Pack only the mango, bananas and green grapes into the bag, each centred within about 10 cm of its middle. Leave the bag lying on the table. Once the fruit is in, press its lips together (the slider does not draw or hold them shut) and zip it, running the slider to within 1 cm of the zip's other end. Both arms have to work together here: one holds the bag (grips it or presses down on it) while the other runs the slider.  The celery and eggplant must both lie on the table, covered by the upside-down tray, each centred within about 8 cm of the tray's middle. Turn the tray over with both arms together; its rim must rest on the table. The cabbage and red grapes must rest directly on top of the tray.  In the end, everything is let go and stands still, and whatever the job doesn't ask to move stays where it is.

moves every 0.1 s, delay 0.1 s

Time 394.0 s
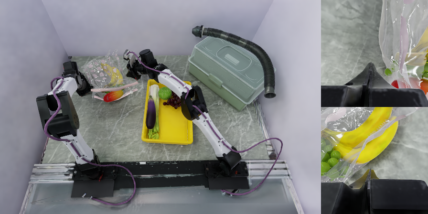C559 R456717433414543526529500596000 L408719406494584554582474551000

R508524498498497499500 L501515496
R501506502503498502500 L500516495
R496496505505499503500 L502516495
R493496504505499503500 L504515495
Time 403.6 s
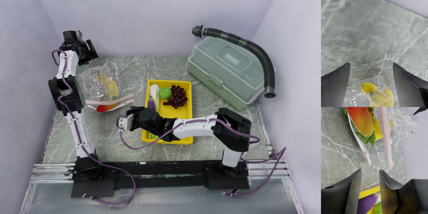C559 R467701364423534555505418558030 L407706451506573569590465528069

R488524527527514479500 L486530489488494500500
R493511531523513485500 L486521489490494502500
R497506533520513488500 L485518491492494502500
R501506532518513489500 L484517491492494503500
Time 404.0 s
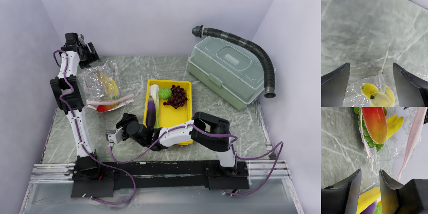C559 R459707362428533561493409540030 L408709451508575566589465529069

R500508531516513490500 L484518492492494503500
R501513528514512489500 L484517493493494503500
R505514528512512489500 L485514494494494504500
R509511529509512491500 L488509495496495503500
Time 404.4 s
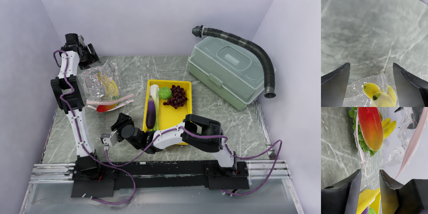C559 R454708362430529565489405530030 L406713449506578562588466533069

R510509529509512492500 L492502498498497503500
R510510529508512493500 L497499500
R508512528508512492500 L500498502
R508515527508511491500 L501499501
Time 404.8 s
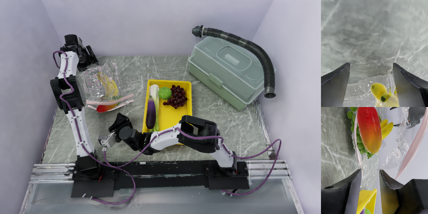C559 R452708362430527567487404525030 L404714448502580560588470537069

R509514527508511492500 L502499501
R512512528507511493500 L502499501
R514511528505512494500 L502499501
R515509529504512494500 L502499501
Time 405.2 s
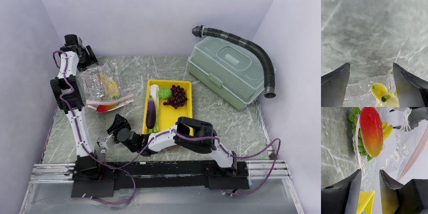C559 R451710361431526567484404522030 L403714448502580560588470537069

R515509529504512495500 L502499501
R515510528504512495500 L502499501
R516512528503512494500 L502499501
R515511526503511495500 L501499501
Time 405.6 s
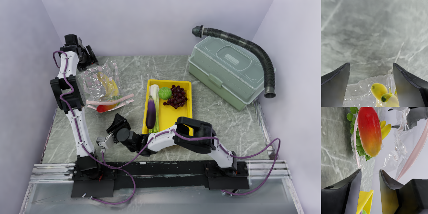C559 R450709362432525569485403520030 L403714448502580560588470537069

R514508521502509496500
R511503516501506497500
R506500507501503498500
hold
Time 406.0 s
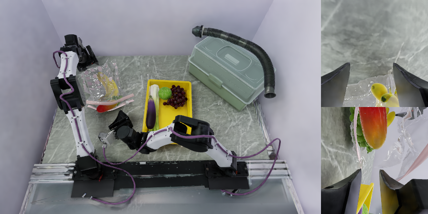C559 R454712368439526575483403519030 L403714448502580560588470537069

R498501497
R498501497
R498501498
R499501498
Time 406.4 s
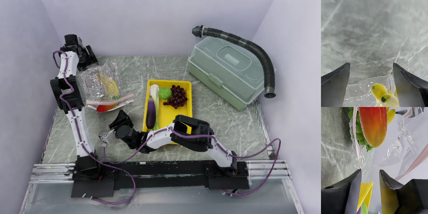C559 R454712369440526576482403519030 L403714448502580560588470537069

R499500498
hold
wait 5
R501499501499494500520 L501500497500502500500
R502498504498489499520 L503501493500503500500
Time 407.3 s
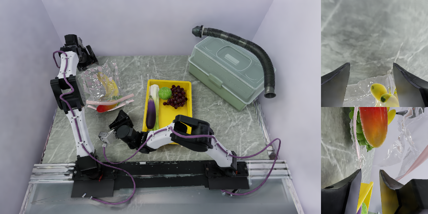C559 R454712369439526575482404519035 L404714448503580560588469537069

R506496508498482499515 L504501490500505499500
R511491512498478499500 L505500487499506500500
R511481515498474501500 L504490487501506500500
R506474513498472503500 L503483488502506501500
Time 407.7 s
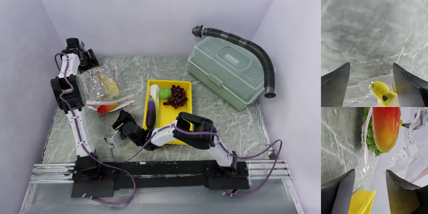C559 R457716372430535562471406520050 L406720446507582557589469534069

R499475508499471504500 L501479490503505501500
R496481503499471503500 L499477495504504501500
R490491502499475502500 L498479496504502501500
R487496504500479502500 L497482496503501501500
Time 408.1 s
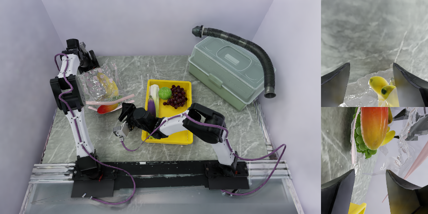C559 R457711377417534544469406516050 L407719444509582557590468531069

R483498506500483502500 L496482496503501501500
R478500509500485502500 L496482497503501501500
R476504510500487501500 L496483497503500501500
R479511509499489499500 L497488498
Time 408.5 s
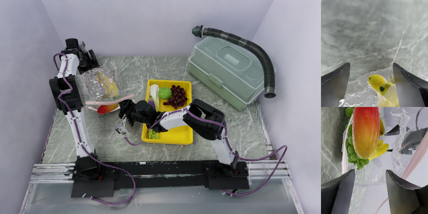C559 R452709380411531532470405511050 L406716444509580559590468530069

R484513505499492498500 L500496498
R486511502499494498500 L501504500
R488509501499496499500 L502508500
R488507501 L502508500
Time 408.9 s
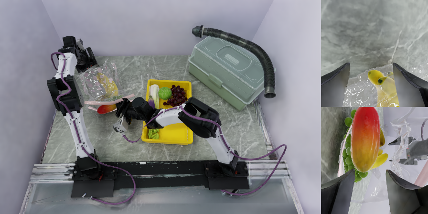C559 R447712381409533526469405509050 L406713443509579560590468529069

R491507501 L502508500
R492508501 L501507500
R492508499 L501507500
R491509499 L501507500
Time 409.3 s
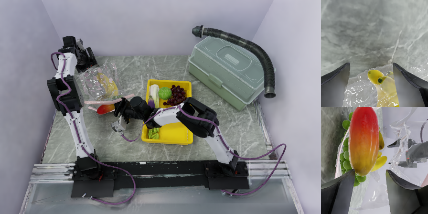C559 R445712382409532526469405509050 L406713443509579560590468529069

R490509498 L501507500
R489509497 L500507499
R490509496499498499500 L500507499
R493509497 L500507499
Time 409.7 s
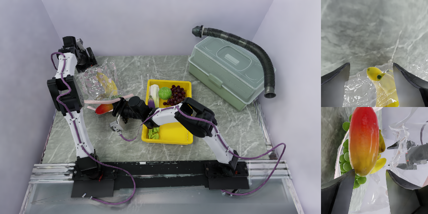C559 R442712382409532526469405508050 L406713443509579560590468529069

R496508497 L500506499
R497508497 L500506500
R497508497 L499503500
R497507497
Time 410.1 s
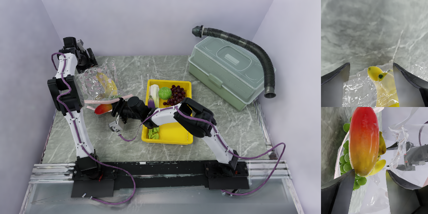C559 R442713382409532525469405508050 L406715443509580559590468530069

R497507497
R498506497 L500498500
R499505497 L500497500
R500504498 L500498500
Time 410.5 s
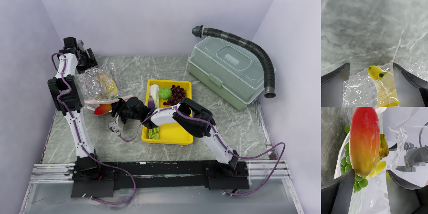C559 R441714381409532525469405508050 L406715443509580559590468530069

R500502499 L500498500
L500498500
L500498500
hold
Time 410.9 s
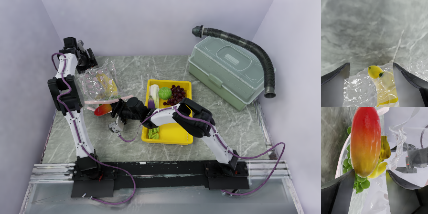C559 R441714381409533524468406509050 L406715443509580559590468530069

L500498500
L500498500
L500498500
L499498500
L499497500
L500497500
L500498501
L500497501
L499498501
L499498501
L499497501
L500498501
R500502500499500499500 L500498501
R500504500499500498500 L500498500
R500506500499500497500 L499498500
R500508500499500496500 L500498500
R500507500499500497500 L500498500
R501506500 L500498501
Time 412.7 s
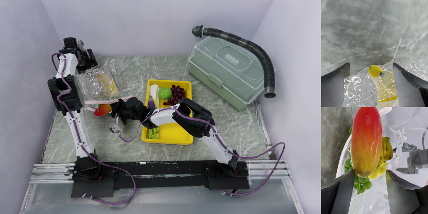C559 R441716381409535524466406510050 L406715443509580559590468530069

R501503500 L499498500
L499498500
L500498500
L500498500
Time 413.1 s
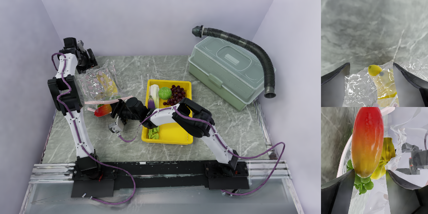C559 R441716381410536523466407510050 L406715443509580559590468530069

L500498501
L499498500
L500498500
hold
L500498501
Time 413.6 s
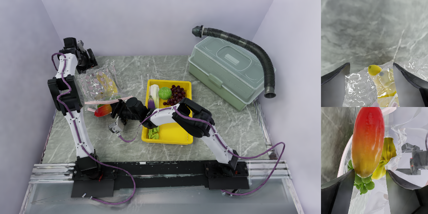C559 R441717381410536523465407510050 L406715443509580559590468530069

hold
hold
hold
hold
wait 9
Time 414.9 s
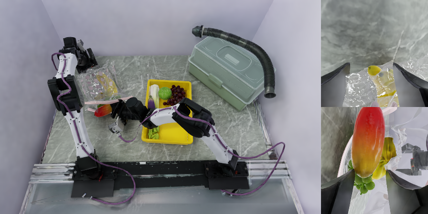C559 R441717381410537523465407510050 L405714443509580559590468530069

hold
R500500500500501500495
R500500500500501500495
R500499500500501500494
R499498500500500501494
R499497500501500501495
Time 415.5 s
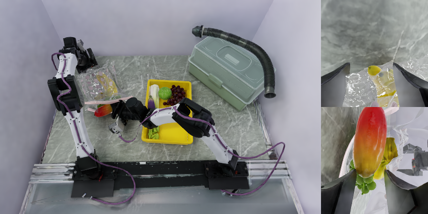C559 R441717381410538523464407510044 L405714443509580559590468530069

R499497500501500501494
R499497501501500501494
R499497501501500501494
R499497501501500501494
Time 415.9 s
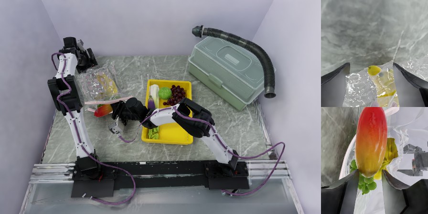C559 R441717381410538523464407510035 L405714443509580559590468530069

R499497501501500501494
R499497501501500501494
R499497501500500501494
R499497501500500501494
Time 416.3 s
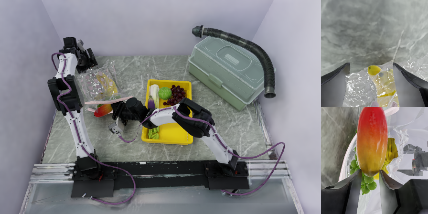C559 R441717381410538523464407510028 L405714443509580559590468530069

R499497501500500501494
R499497501500500501494
R499498501500500501494
R500498501500500501494
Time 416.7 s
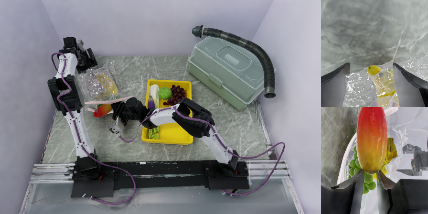C559 R441717381410537523464407510019 L406715443509580559590468530069

R500500500500500500494
R500500500500500500494
R501501501500500500494
R501501500500500500495
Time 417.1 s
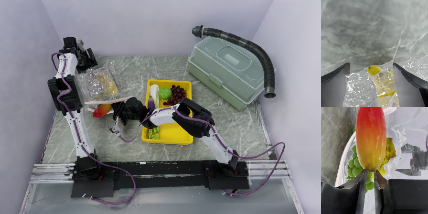C559 R441717381410537523465407510011 L406715443509580559590468530069

R501501500500500500495
R501501500500501500495
R501502500500501499495
R501502500
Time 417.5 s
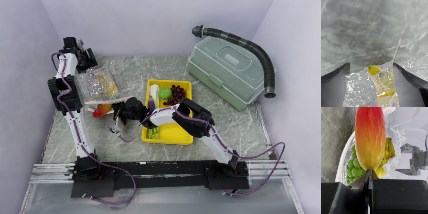C559 R441716381410536523465407510001 L406715443509580559590468530069

R501502499
R500502499
R500502499
R500502499
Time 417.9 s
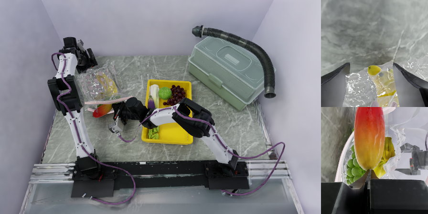C559 R441716381410536524465407510000 L406715443509580559590468530069

R500502499
R500502499
R500502499
R500502499
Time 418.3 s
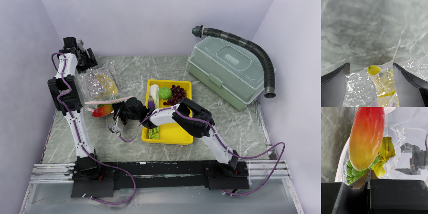C559 R441716381410536524465407510000 L406715443509580559590468530069

R500502499
hold
hold
hold
hold
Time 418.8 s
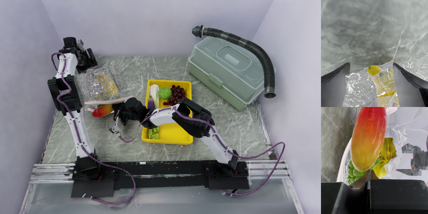C559 R441717381410537524464407510000 L406715443509580559590468530069

hold
R508495495500502500500 L495504501500503500500
R517492490500505500500 L490509502500506500500
R521490483499509499500 L490513503500507500500
R523484478499511499500 L490523501498507499500
R510475475500517501500 L494535497494506498500
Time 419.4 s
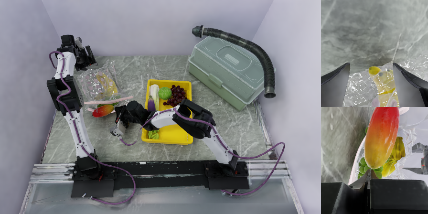C559 R444720377413541527460409512000 L403711445509578562591469527069

R501476472499521501500 L499540495493505497500
R492487472498526499500 L502538495493505497500
R487496474497529498500 L503535495494504496500
R491494491498524500500 L502530495495503497500
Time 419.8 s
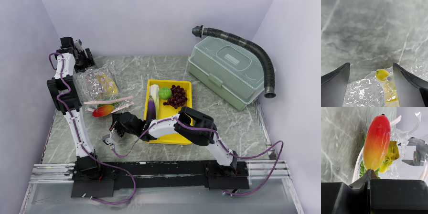C559 R442715365418542539461409517000 L402716445510580560592469526069

R503504504498519499500 L502528495495503497500
R514514512498513496500 L502525496496503497500
R509510507499508498500 L504525496496503497500
R505504504499504499500 L505525496496503497500
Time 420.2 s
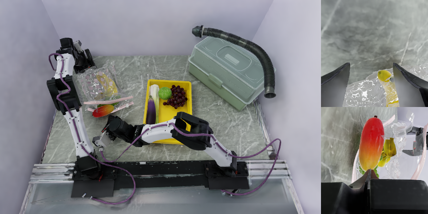C559 R440714364426543551463410523000 L401717444510580559591469526069

R503502503499503501500 L504525496496503497500
R502502501 L504524496496503498500
R501501501 L503519497497502498500
L502510497
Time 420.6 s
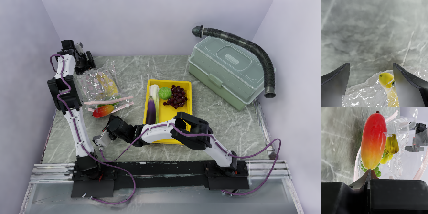C559 R441715365427543553464410525000 L402721444513581557592468525069

L502505496
L501504496
L501503495
L501503495
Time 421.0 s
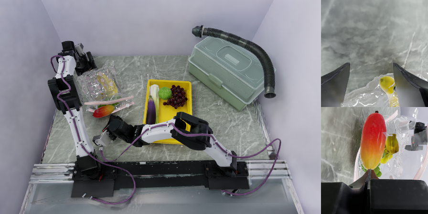C559 R441715365427543553465410525000 L402722445514580558591467524069

L501503495
L501502495
L501503495
L501502495
L501502495
L501502496
L501502496
L501501497
L500502497
L500501498
R498502499501495500500 L500501498
R496503498502491500500 L500501498
R494506497503485500500 L500501498
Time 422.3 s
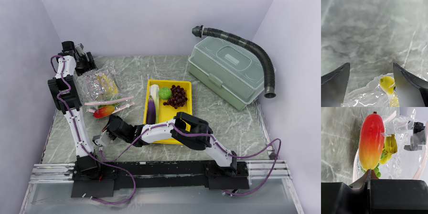C559 R440714365426542552465409525000 L402722444514581557591467524069

R495510496504481499500 L500501498
R497510498504482499500 L500501498
R497508500504483500500 L500501498
R495506499504483500500
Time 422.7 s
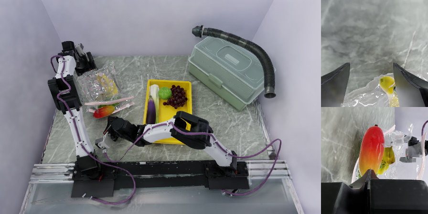C559 R438716363419541542463409517000 L402722444514581557591467524069

R493507497503486500500 L500501498
R493509497503489500500 L500501498
R493510498502493499500 L500501498
R493509499502494500500
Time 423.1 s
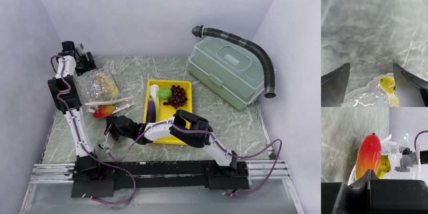C559 R436717362413538532463408511000 L402722444514581557591467524069

R492505501501496500500
R490500502502496502500
R488495504502496503500
R487493504502496503500
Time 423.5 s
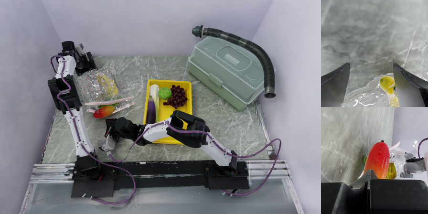C559 R434721361413539529462408509000 L402722444514581557591467524069

R487494505502496503500
R488494505502496503500
R490495508502497502500
R492495510
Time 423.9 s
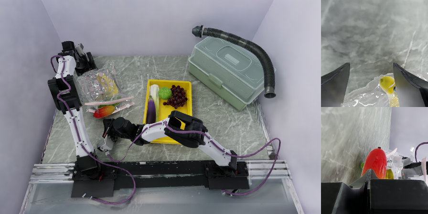C559 R431721361411538527463407508000 L402722444514581557591467524069

R492494513
R495494511
R496496512
R497499512
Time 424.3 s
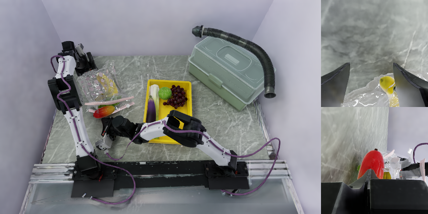C559 R429720363411536527464407507000 L402722444514581557591467524069

R495499513
R497500511
R498501511500500499500
R499502511
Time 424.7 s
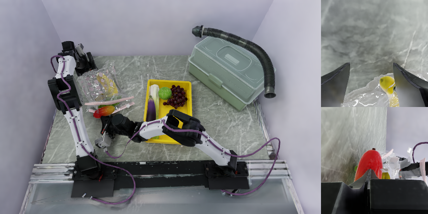C559 R428720365410535527465406507000 L402722444514581557591467524069

R498502513500501498500
R499502512
R500502514
R501503515500502498500
